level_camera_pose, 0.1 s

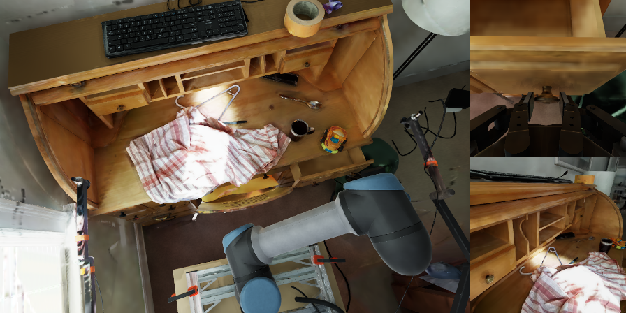R 557 1191 315, -15 83 53, 96 0 26, 32. Camera 1260, 0 94 33, 100 0 0
R639798329485583553596500526032

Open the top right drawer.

R641798322485584552596501526000
